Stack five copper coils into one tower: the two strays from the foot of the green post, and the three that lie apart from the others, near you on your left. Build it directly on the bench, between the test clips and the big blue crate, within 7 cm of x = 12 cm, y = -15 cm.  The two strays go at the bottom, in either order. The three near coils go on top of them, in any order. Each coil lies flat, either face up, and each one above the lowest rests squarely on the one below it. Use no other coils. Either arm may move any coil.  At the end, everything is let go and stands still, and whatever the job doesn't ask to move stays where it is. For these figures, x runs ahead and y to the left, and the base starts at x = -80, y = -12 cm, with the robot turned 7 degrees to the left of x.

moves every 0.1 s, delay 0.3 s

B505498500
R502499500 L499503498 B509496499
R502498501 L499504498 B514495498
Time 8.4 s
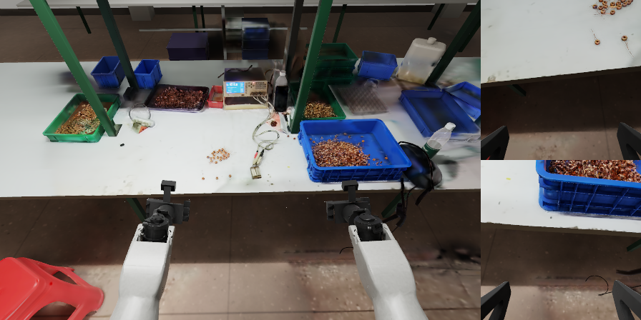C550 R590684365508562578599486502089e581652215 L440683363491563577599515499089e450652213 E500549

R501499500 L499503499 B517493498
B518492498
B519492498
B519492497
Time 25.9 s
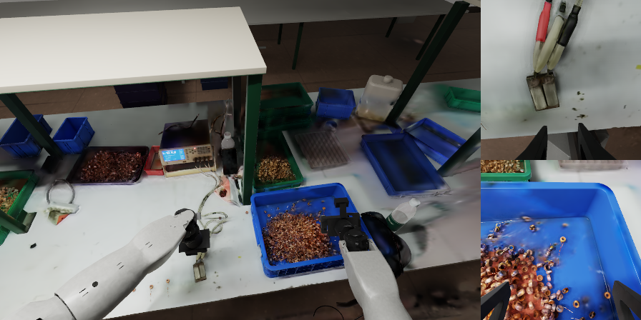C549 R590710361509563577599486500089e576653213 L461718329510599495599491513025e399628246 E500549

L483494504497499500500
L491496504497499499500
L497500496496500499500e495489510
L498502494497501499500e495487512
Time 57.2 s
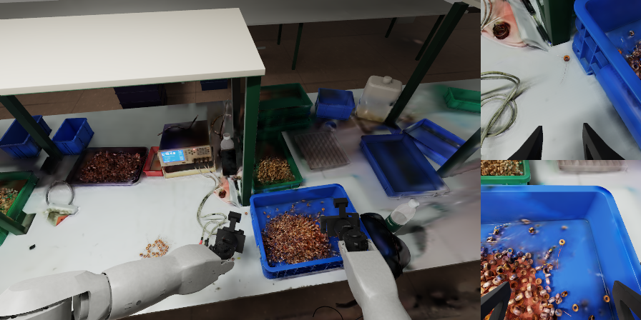C549 R590710361509562578599486500089e575653213 L494720352521564574596502471033e407625262 E500549

L502500501
L503500500
L503501500
L502501500
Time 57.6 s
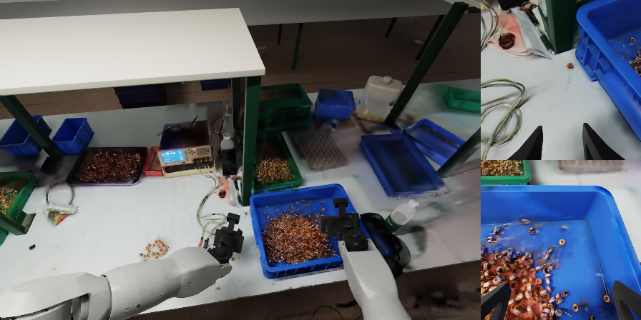C549 R590710361509562578599486500089e575653213 L493720353521561576596503471033e407625262 E500549

hold
hold
hold
Le501509488
Le504518476
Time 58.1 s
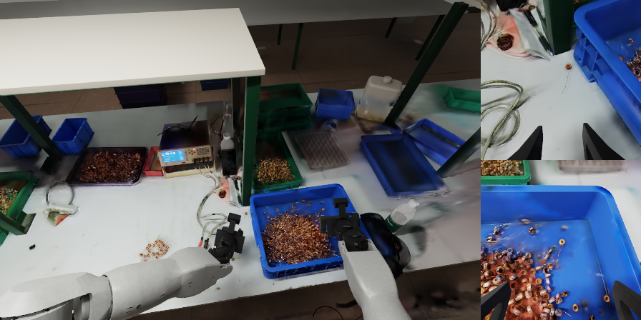C549 R590710361509562578599486500089e575653213 L493720353521561576596503471033e407626261 E500549

L500505495e506522469
L502509490e509523466
L502508492e512525464
L498503497e514525462
L494502500e516524462
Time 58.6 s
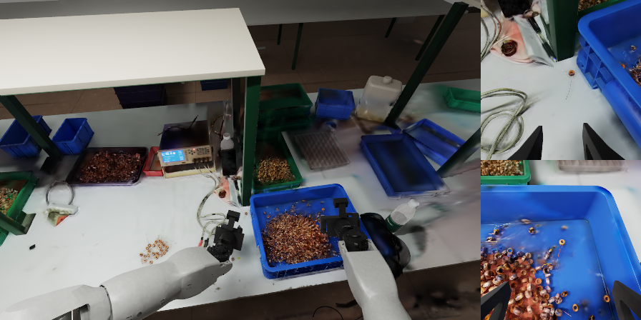C549 R590710361509562578599486500089e575653213 L494720353521560577596503471033e409631253 E500549

L493502500e519524461
L494504499e523524460
L494505497e526523460
L493506495e527522461
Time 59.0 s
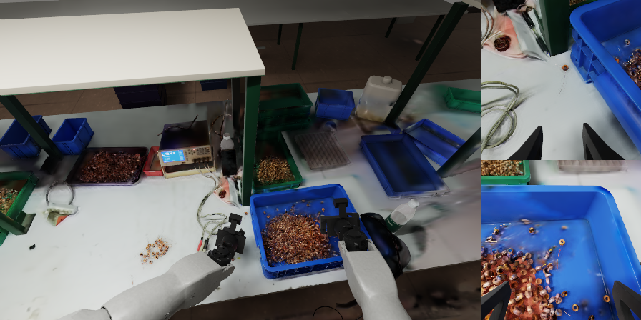C549 R590710361509562578599486500089e575653213 L495719354522560577595503470033e414638242 E500549

L492506497e530520462
L492504499e533519464
L492503500e535518466
L492504499e537516468
